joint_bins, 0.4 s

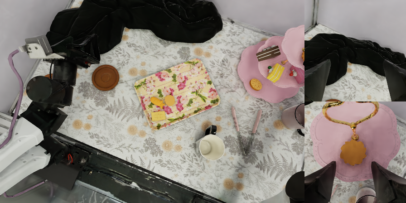R joints -15 127 134 -55 -35 -31, 545 -360 239, 68 42 -61, 51 -86 -3, 58. L joints -14 56 24 38 -27 -21, 351 299 258, 96 26 10, 20 -90 39, 86. Camera 153 2 765, 19 8 -98, 36 -93 0

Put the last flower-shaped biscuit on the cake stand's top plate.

125 90 77 141 134 133 174 128 128 128 128 128 128 255
